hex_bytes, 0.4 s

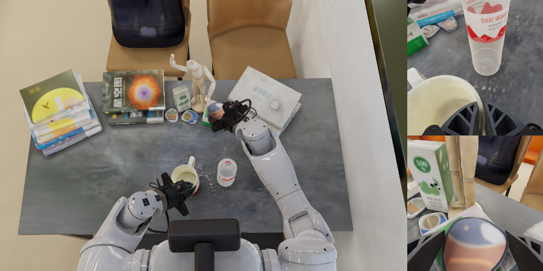R 32 1221 535, -48 58 66, 81 0 59, 66. L -57 1201 249, 59 70 40, 51 7 -86, 8. Camera 1305, -2 94 34, 100 2 0

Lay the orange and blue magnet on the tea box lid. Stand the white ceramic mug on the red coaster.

8057F280480080080019B7F67F58018107F9800A99
